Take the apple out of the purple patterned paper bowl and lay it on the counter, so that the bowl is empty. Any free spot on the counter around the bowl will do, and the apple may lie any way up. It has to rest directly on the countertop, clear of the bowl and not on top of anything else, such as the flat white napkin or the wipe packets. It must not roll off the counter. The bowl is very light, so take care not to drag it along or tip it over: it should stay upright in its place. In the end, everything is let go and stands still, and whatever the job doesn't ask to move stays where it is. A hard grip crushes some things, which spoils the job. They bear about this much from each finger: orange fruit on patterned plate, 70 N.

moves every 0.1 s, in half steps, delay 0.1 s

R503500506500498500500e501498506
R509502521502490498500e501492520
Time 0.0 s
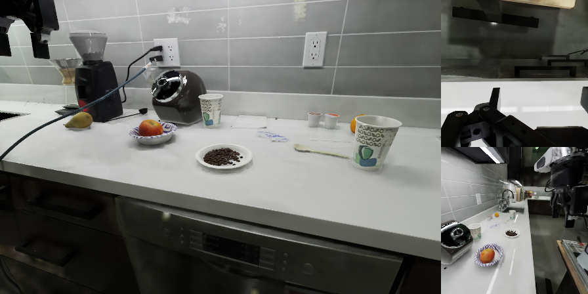C524 R415507356490599488405494530088e408421247

R521504543501478496500e503484546
R534508573503466493500e508476576
R549514603505452491500e514470609
R558524630503442491500e521468639
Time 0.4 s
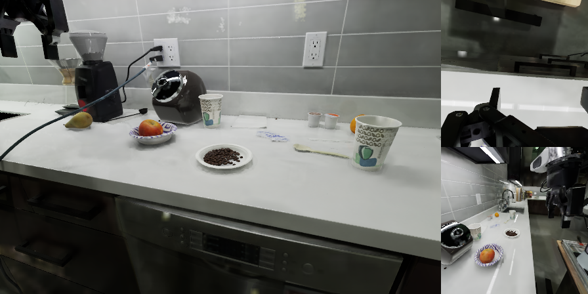C524 R417508360493599489402495519088e409420251

R565534650503432493500e531470663
R567546665501424496500e544480681
R569560677502418498500e556492692
R568570683502414500500e566506694
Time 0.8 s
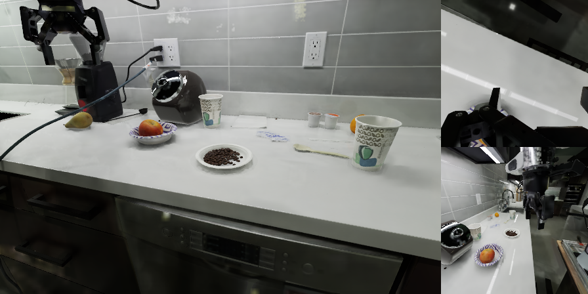C524 R426513379500600491401498486088e412416270

R564580684502414502500e576522690
R561588678505414503500e580536681
R558590669505418503500e580548667
R554588655507424505500e581556647
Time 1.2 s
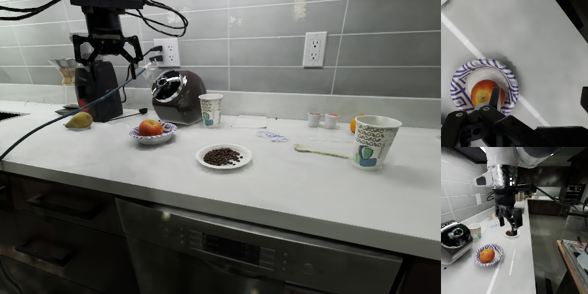C524 R435525402503600494416499445088e421418294

R547580640509434507500e577560625
R540570621509444507500e569558602
R532554598509456505500e556550580
R522534573507468503500e539538554
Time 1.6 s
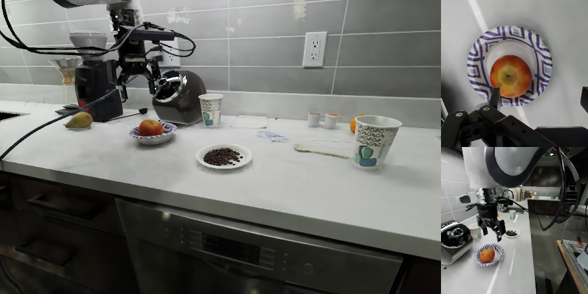C524 R442539420501600497438498422088e431425311

R512512551506480501500e524524533
R507498533504488501500
R506490523504494499500
R505490517504496499500
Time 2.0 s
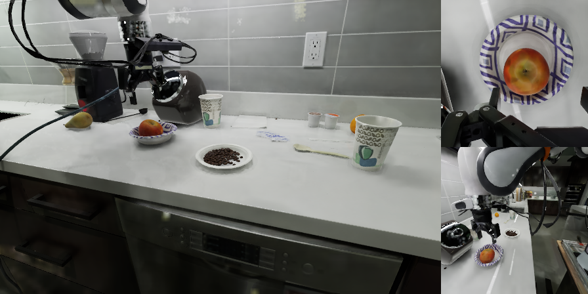C524 R443543425499600498446498416088e435429317

R506492513
R506494511
R508496511
R505498507
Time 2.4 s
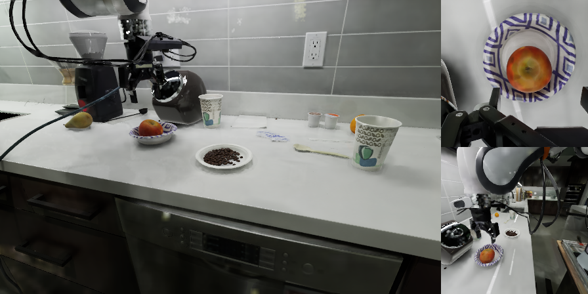C524 R443542427499600499447499415088e435429317

R503500506
hold
hold
hold
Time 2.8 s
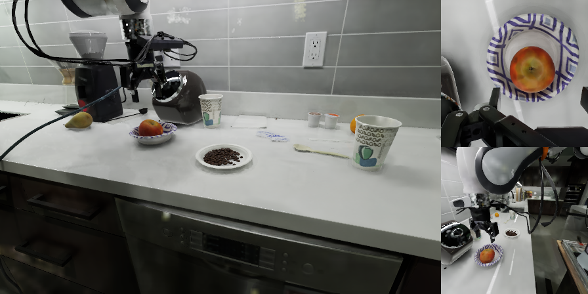C524 R444542427499600500447499415088e435429317

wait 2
R498514500
R494526501
R494546501
R492562499
R491570497
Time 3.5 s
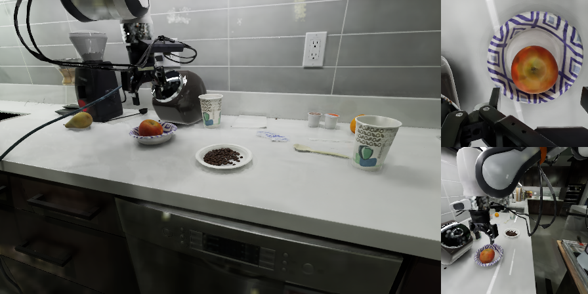C524 R444545428499600500448500415088e436431319

R493574495
R495572495
R497570494
R499564494
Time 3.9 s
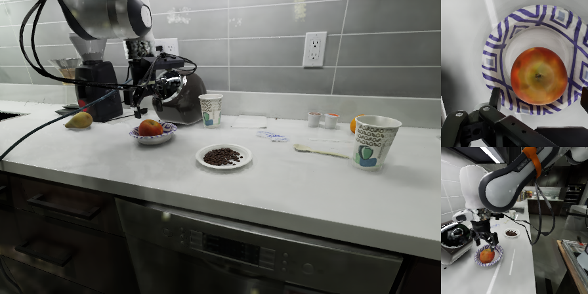C524 R443555429498600500449499414088e439434323

R501560494
R501550494499504496500
R501542494499504496500
R501530494499504496500
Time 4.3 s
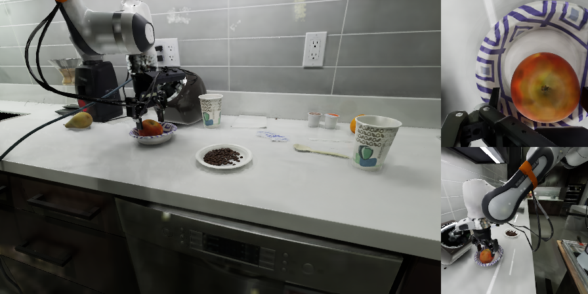C524 R443564429498600500449499414088e440438326

R501522494499506496500
R501512494499506496500
R503506493499506496500
R503504493501504496500
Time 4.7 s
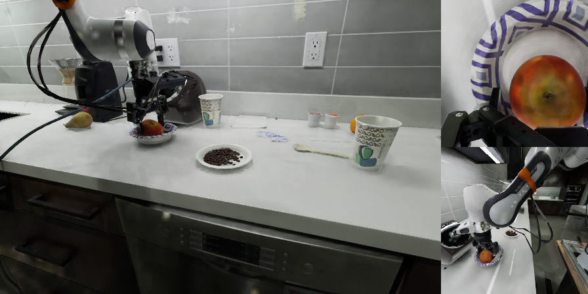C524 R442567428498600500449498414088e441439328

R503504493501504496500
R503504493499504496460
R503506491499504496460
R501504492499504496460
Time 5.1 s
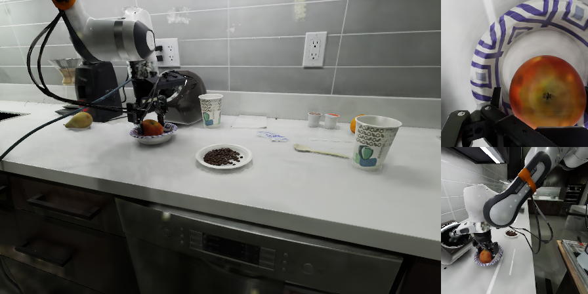C524 R442567428498600500449499414081e441439328

R501502494500502498460
R501504492500502498460
R501504492500502498460
R503490491500502498460
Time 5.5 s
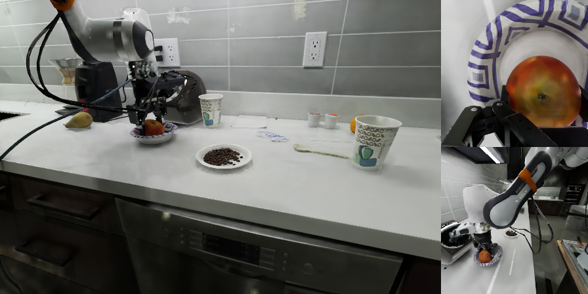C524 R442567429499600500448500415070e440439328

R503476491
R502454489
R502432489
R500412488
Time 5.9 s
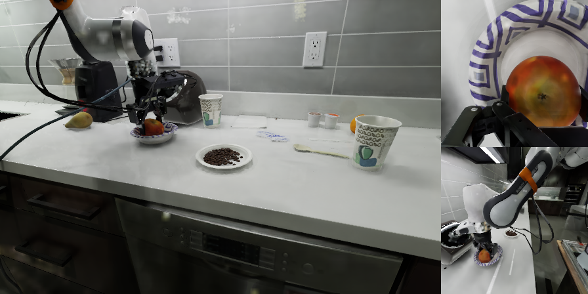C524 R443567429500600500447500415070e440439328

R497400484
R493418483
R489442482495500505490
R489466482495498507490
